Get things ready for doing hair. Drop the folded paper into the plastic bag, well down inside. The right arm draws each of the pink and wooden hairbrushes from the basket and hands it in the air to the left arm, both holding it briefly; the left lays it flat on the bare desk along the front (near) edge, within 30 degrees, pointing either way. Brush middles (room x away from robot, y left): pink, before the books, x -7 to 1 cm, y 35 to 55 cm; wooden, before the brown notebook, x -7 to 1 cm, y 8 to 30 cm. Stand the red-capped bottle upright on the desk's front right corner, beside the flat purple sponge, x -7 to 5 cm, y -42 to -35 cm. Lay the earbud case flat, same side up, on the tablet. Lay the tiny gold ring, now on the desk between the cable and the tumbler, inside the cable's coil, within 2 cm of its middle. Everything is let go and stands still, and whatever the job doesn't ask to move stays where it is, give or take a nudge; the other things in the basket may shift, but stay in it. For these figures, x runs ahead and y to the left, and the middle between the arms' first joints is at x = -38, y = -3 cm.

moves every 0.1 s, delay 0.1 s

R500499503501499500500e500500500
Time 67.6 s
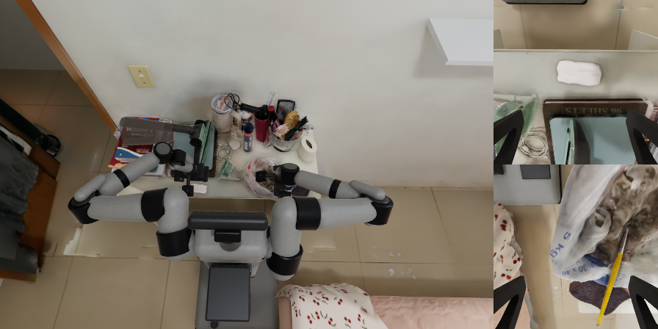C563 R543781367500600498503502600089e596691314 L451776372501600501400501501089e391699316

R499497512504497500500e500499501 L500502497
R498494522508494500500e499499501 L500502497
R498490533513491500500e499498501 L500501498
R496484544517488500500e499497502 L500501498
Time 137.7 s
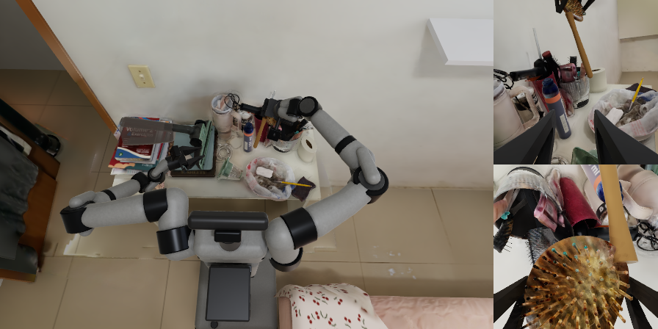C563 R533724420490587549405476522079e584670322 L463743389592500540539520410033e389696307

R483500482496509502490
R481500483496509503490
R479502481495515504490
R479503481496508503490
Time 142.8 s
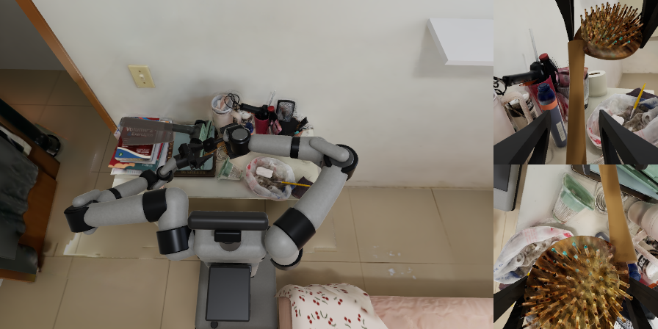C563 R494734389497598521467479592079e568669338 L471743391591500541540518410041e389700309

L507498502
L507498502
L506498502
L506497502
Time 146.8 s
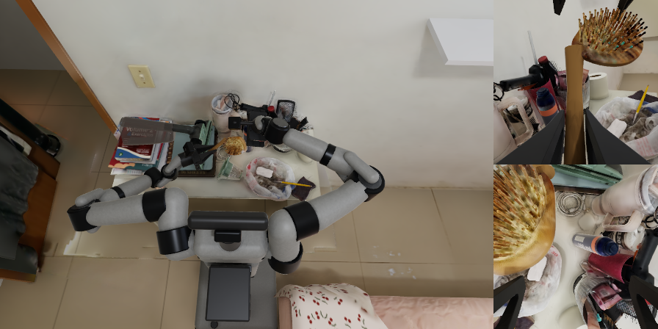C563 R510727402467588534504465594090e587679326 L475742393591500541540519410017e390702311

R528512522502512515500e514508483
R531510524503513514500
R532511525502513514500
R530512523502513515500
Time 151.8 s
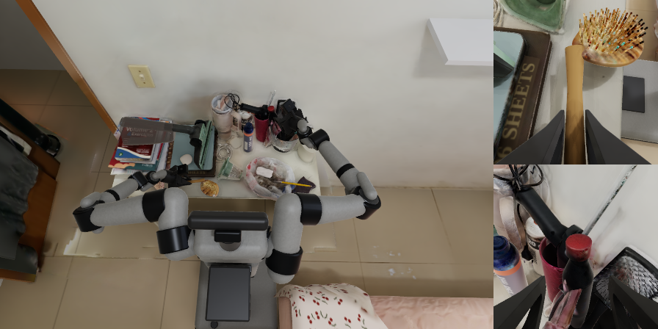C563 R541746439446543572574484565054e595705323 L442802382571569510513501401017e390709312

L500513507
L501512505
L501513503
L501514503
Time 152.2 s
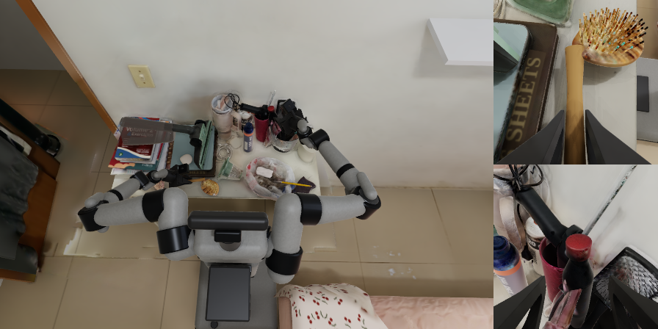C563 R541746439446543572574484565054e595705323 L442805385571570511513502401017e391713313

L499516502
L499515500
L498514499
L498510498
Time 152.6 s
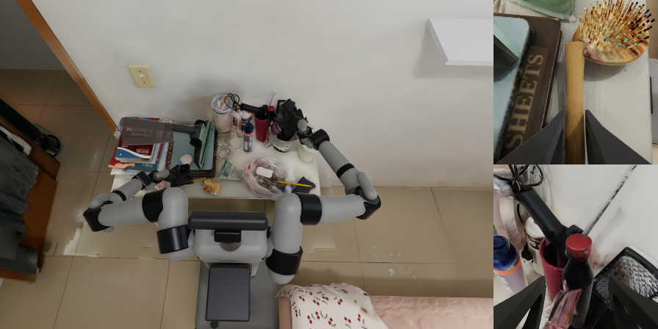C563 R541746439446543572574484565054e595705323 L443809387572569511512502401017e393717315

L498507497
L498507496499499501518
L498507496499499501518
L498507496499499501515
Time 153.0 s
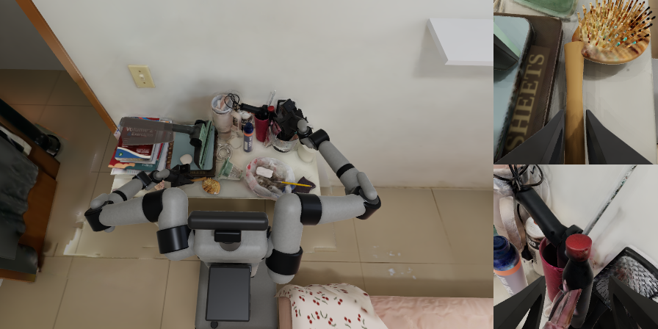C563 R541746439446543572574484565054e595705323 L443810387572569511512503401025e393718315

L498505498
L499503499
hold
hold
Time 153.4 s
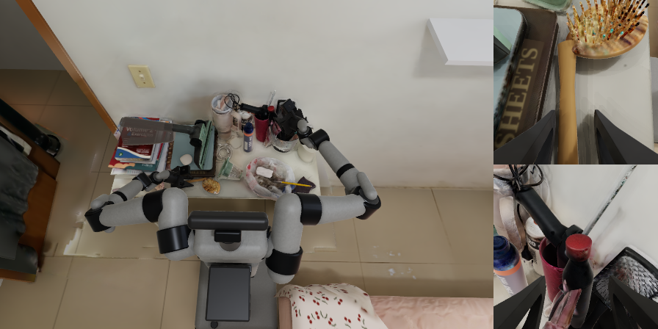C563 R541746439446543572574484565054e595705323 L443811386571569510512502401033e393718315

L499494500
L499488499
L499484498
L500482499
L500483498
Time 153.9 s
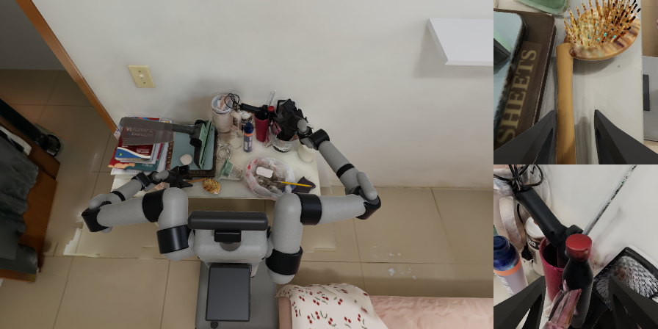C563 R541746439446543572574484565054e595705323 L442809385571570510512501401033e392716314

L500484495
L500485493
L500485493
L500484494
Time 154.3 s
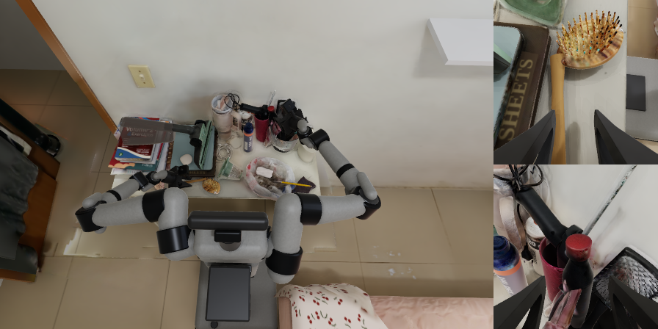C563 R541746439446543572574484565054e595705323 L442803382571570510512501401033e391710312

L500484494
L499484493
L500488497
L500493500
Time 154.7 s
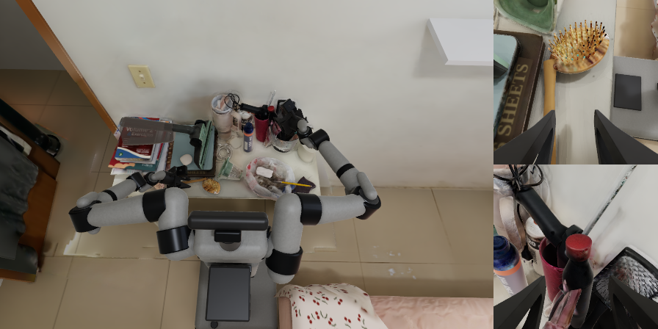C563 R541746439446543572574484565054e595705323 L442799379571570510512501401033e390704310

L501496501
L502496501
L502496501
L502496501
L502497501
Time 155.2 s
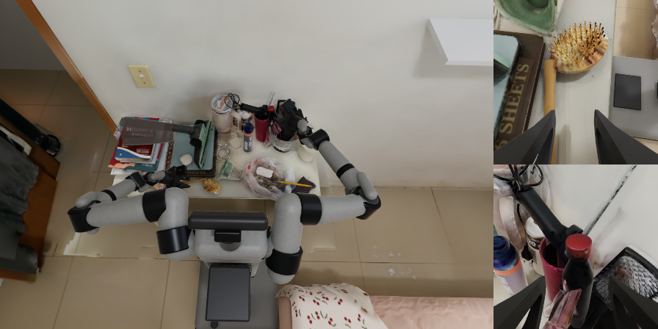C563 R541746439446543572574484565054e595705323 L442798379571570510513501401033e390703310

hold
hold
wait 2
R494503508500503500500
R487506516501507499500
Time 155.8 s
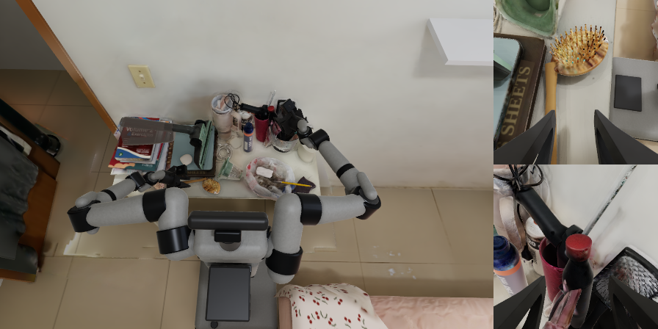C563 R541746440447543573575483564054e594706324 L442797379571570510513502401033e390703310

R481509519500507500500
R481509518500505501500
R487508516
R489507513
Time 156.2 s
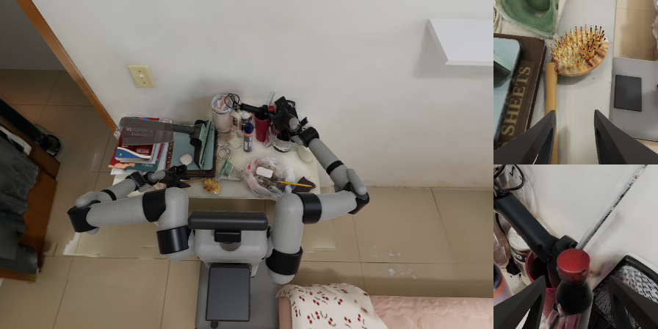C563 R536750447454542578580483557054e590712330 L442797379571570510513502401033e390703310

R492505509
R493502507
R495500504
R497498502
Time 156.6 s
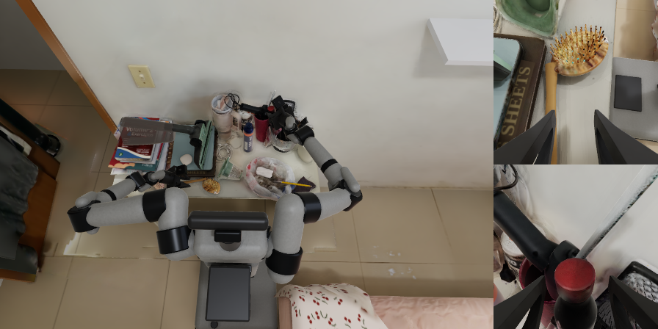C563 R534753450454542578581483556054e586715333 L442797379571570510513502401033e390703310

R499498500499499499460
R500498500499499499460
R500498501500500500461
R500499501500500500472
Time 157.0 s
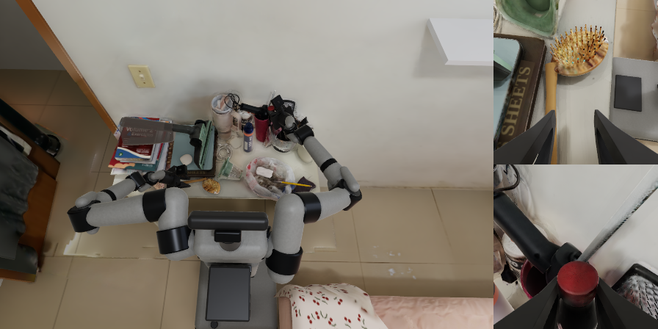C563 R534753450454542578580483557029e586715333 L442797379571570510513502401033e390703310

R500499500500500500473
R500499500500500500473
R500485496503499502490
R499471492506499504490
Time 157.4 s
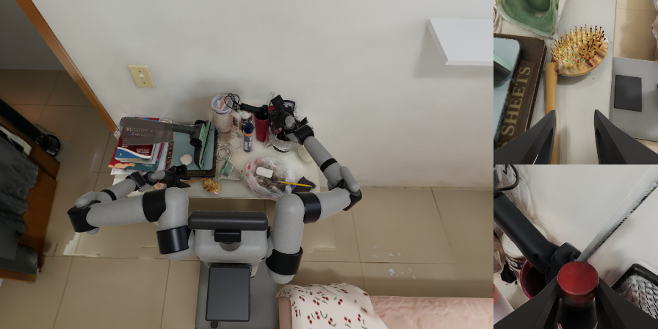C563 R534752450454542578580483557029e587714333 L442797379571570510513502401033e390703310

R497451490507499505490
R495440490507499504490
R493434492505499502490
R493433493504499501490
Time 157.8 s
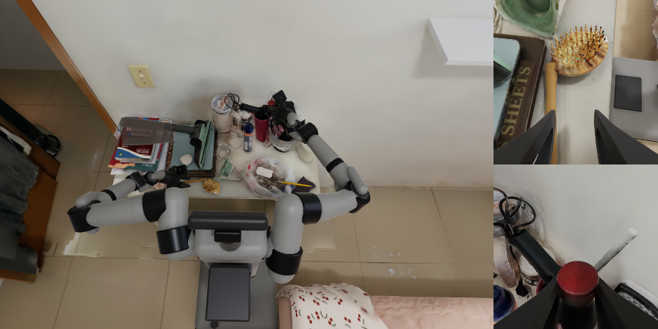C563 R532736446450535579580484557029e590708330 L442797379571570510513502401033e390703310

R490434495
R488436497501500499490
R491437495500500499490
R493436492500498501490
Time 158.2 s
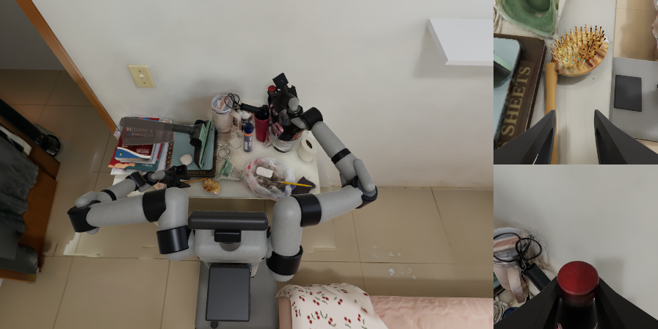C563 R530712445451536580581483557029e591698329 L442797379571570510513502401033e390703310

R506459484500496502490
R520482478499495503490
R533499478498497503490
R524503486498499503490
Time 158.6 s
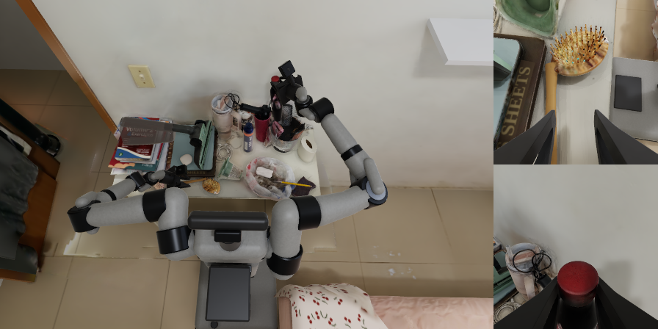C563 R533698438446535577578486561029e593689324 L442797379571570510513502401033e390703310

R519499485499497503490
R519496479500495504490
R529498477500496503490
R524500486
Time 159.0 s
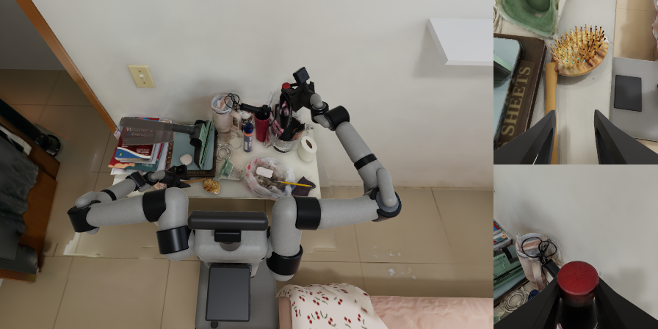C563 R543698431441534573576491565029e597684313 L442797379571570510513502401033e390703310

R520503485499498502490
R520504480499496504490
R529507477499497503490
R522505485
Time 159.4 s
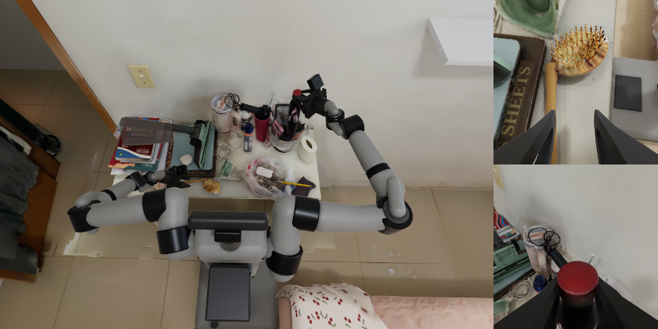C563 R552700424437533570573495568029e598677303 L442797379571570510513502401033e390703310

R518508485499498502490
R518511481500496503490
R528515479499498502490
R520510486
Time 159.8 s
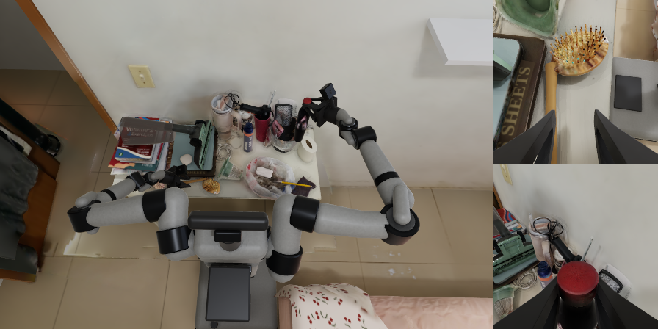C563 R559702418434532568571496570029e597672297 L442797379571570510513502401033e390703310

R519510488
R522512485501499502490
R528518482
R521514488
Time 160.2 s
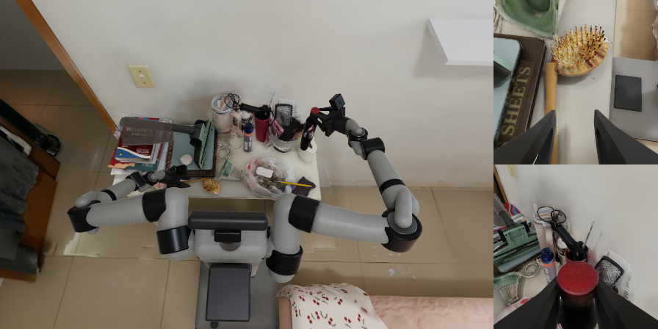C563 R568709410432532566570499572029e596668292 L442797379571570510513502401033e390703310

R518512488
R520512485502499501490
R528520482
R520516487499500501490
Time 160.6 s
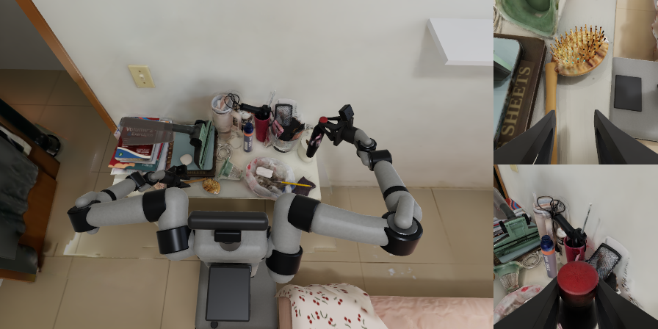C563 R577715405432531566570499572029e595667290 L442797379571570510513502401033e390703310

R514518490
R514521490
R517528488
R511524490
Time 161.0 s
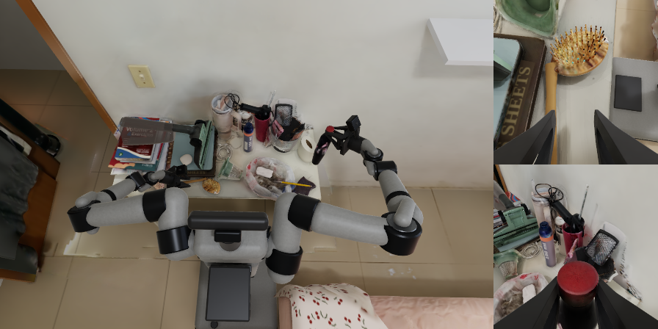C563 R584723400432531566570500572029e595668290 L442797379571570510513502401033e390703310

R505518495
R501514499
R503517498
R502517497
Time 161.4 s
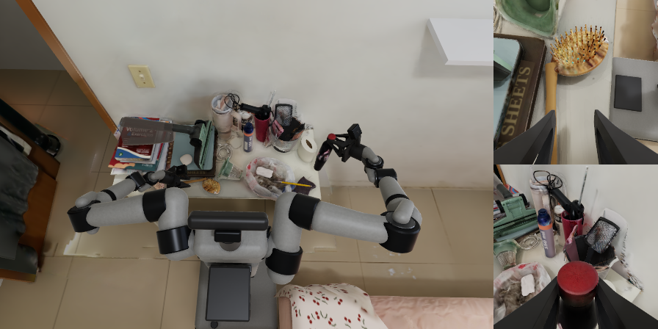C563 R587731398432532566570500572029e596671292 L442797379571570510513502401033e390703310

R501513498
R501509499
R501506500
R501506499
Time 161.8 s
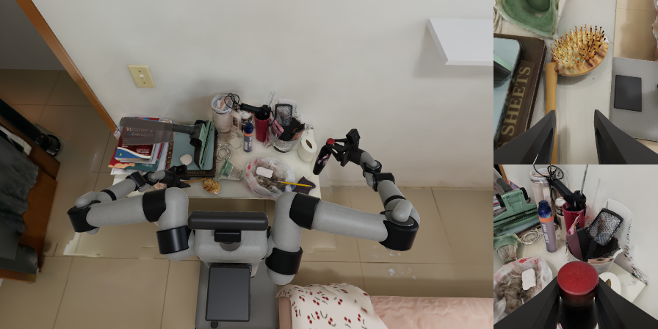C563 R587737397431532565569501572029e597673294 L442797379571570510513502401033e390703310

R501506499
R501505500
R501505500
R501505499
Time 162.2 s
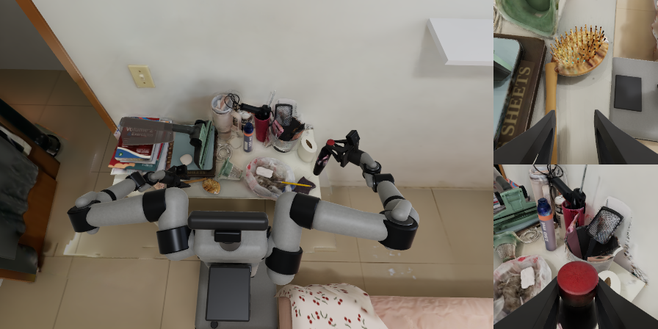C563 R587738397431532565569501572029e597674294 L442797379571570510513502401033e390703310

R501503499
hold
hold
hold
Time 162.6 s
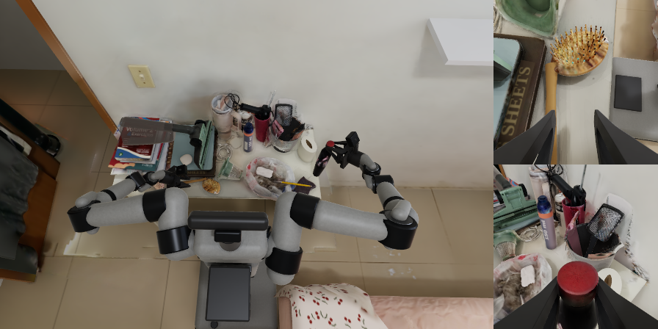C563 R588740396431532565569501572029e598675295 L442797379571570510513502401033e390703310

hold
hold
hold
hold
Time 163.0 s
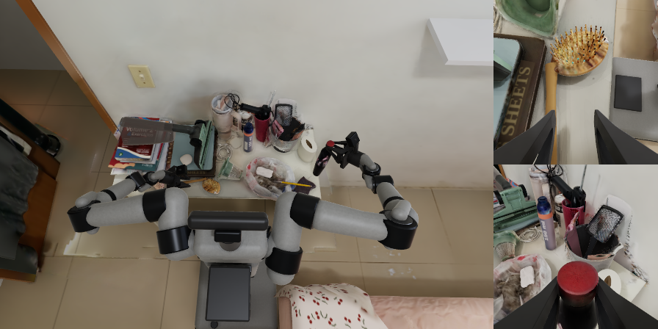C563 R588740396431531566569501572029e598675295 L442797379571570510513502401033e390703310

R500511500
R500519500
R499518499
R498514499
R500512501
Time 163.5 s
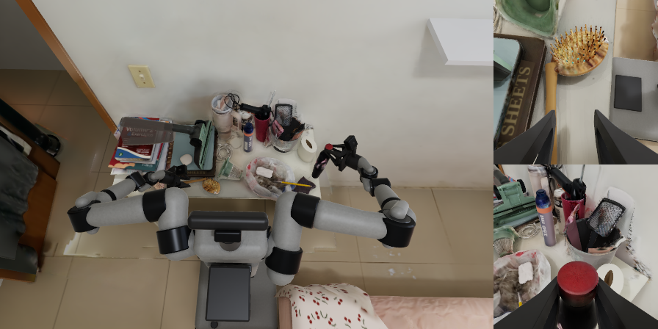C563 R588746396432532566569501572029e599678296 L442797379571570510513502401033e390703310

R500511501501500500490
R498509501
R499507500
R500504500
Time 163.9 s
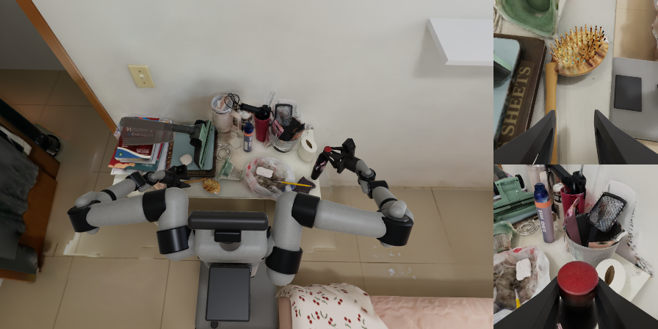C563 R588750396432531566570501572029e599681298 L442797379571570510513502401033e390703310

R500503501
R499504501
R499505501
R500505500
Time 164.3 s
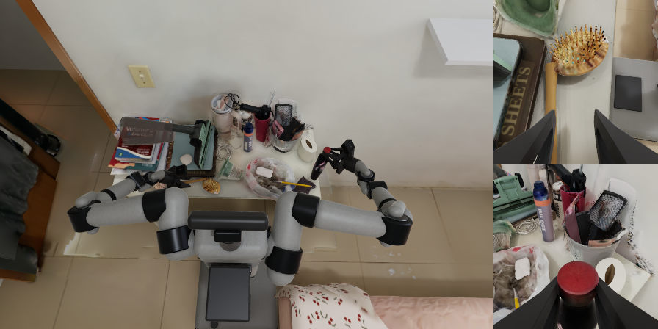C563 R588752396432531566570500572029e600682298 L442797379571570510513502401033e390703310

R500503500
R500502500
R500502500
R500502500
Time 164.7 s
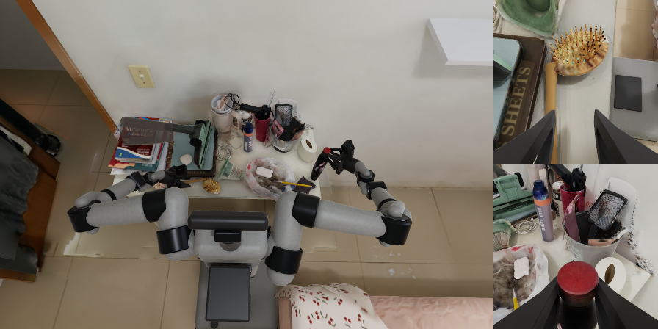C563 R588752396432531566569500572029e600683299 L442797379571570510513502401033e390703310

R500502500
R500502500
R500502499
R500502499
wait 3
R500502500
R500503500
R500502500
R500502499
R500502499500500500527
R500502499500500500527
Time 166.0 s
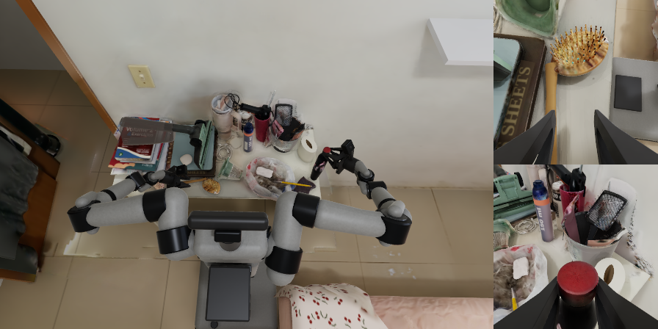C563 R588752397432531566569499572030e600684299 L442797379571570510513502401033e390703310

R500502499500500500524
R500498501501500500506
R500497501
R500497501
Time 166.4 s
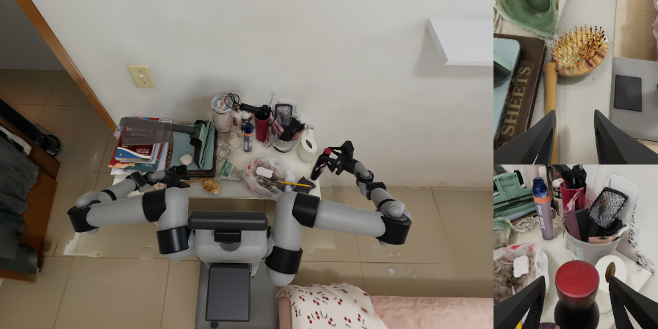C563 R588754396432531566569500572055e600684299 L442797379571570510513502401033e390703310

R500498501
R510493491
R518489483
R518492486
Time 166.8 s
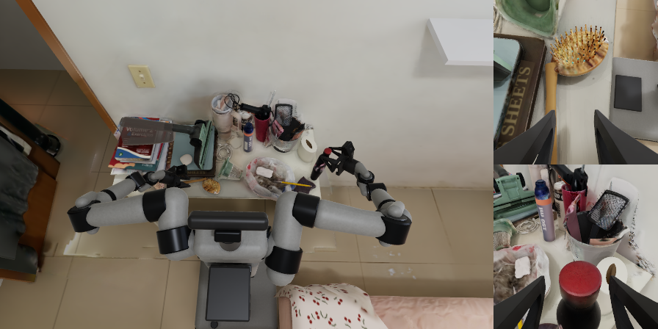C563 R589753394431530566569500572055e600683298 L442797379571570510513502401033e390703310

R524481482
R530469473
R526477480
R512487496
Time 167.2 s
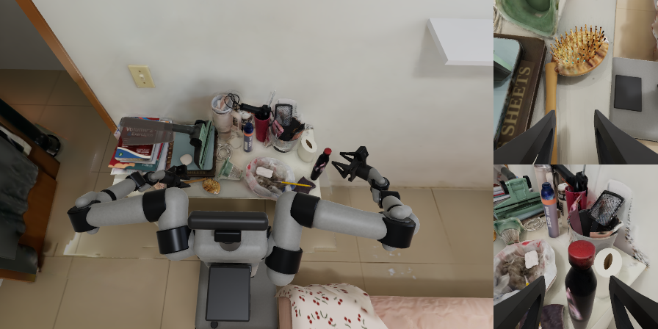C563 R598746385431531566569500572055e598677295 L442797379571570510513502401033e390703310

R498497501
R496499501
R496499501
R496499501
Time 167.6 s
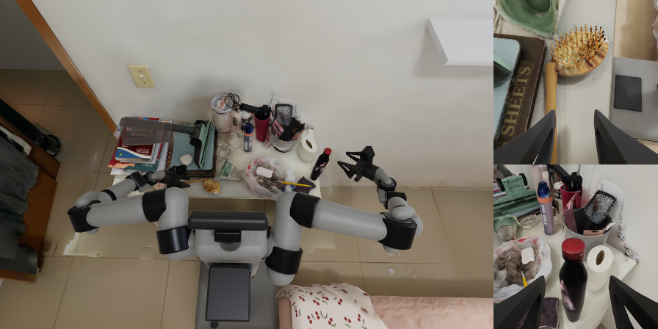C563 R601744384433532567570499571055e597675294 L442797379571570510513502401033e390703310

R497499501
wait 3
L502500501501501500500e500501501
L507497502503505500500e501502502
L515493505506511501500e502504505
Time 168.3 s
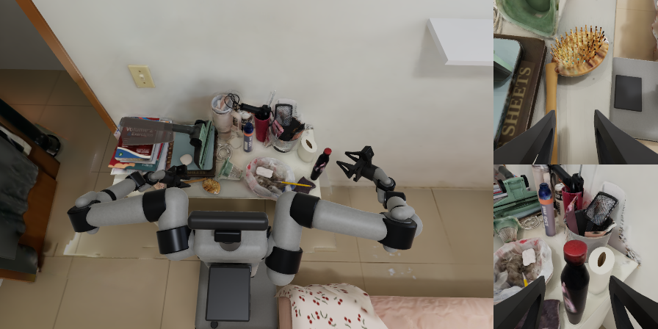C563 R600744385432531566570499572055e597675294 L442797379571570510512503401033e390703311

L524490508509517502500e503507509
L531487509512522502500e504508512
L535485509514525503500e506508514
L536484509516528505500e507508517
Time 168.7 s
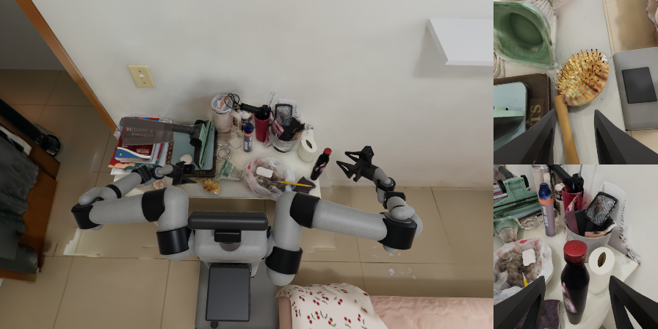C563 R600744385432531566570499572055e597675294 L452792382571571503487518402033e391705314

L535484510518531507500e509508520
L534484511520533510500e511507523
L532486512520534512500e513505525
L529485515521534514500e515503527
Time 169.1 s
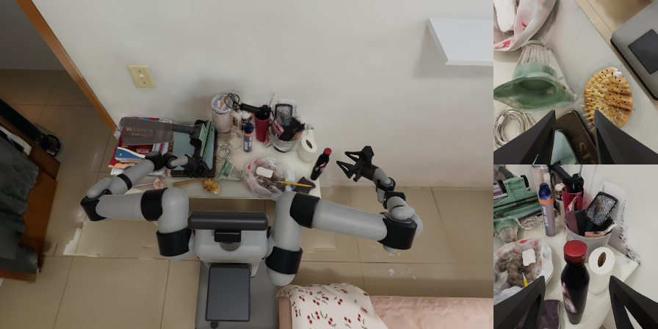C563 R600744385432531566570499572055e597675294 L466786386561579494444537426033e395708322

L525485519522533516500e516501527
L521485522523531518500e517499526
L518485525523528519500e519497526
L516483527522526519500e519495524
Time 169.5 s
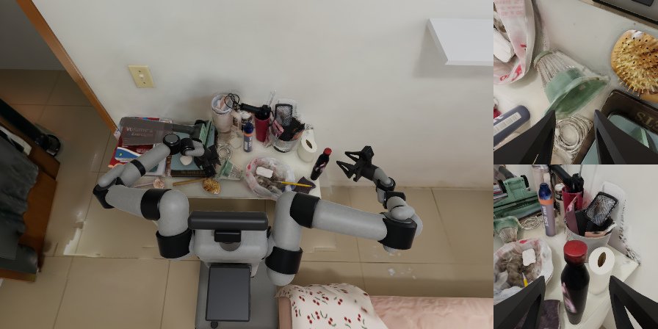C563 R600744385432531566570499572055e597675294 L475780393538593499411536472033e401708332

L514480528521523519500e519493523
L512480529519519518500e518493520
L509481526517516516500e517493517
L508483523515513513500e514494513
